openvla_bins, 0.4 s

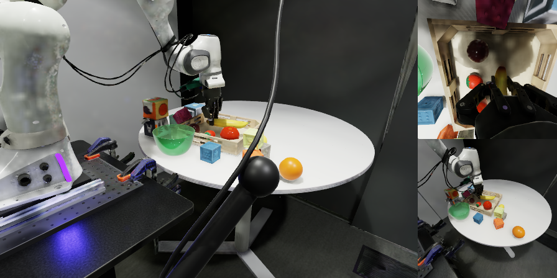R 20 -75 1138, 7 88 48, 51 -44 74, 28. Camera 437, 0 -92 -39

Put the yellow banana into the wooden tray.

128 138 132 128 128 128 1
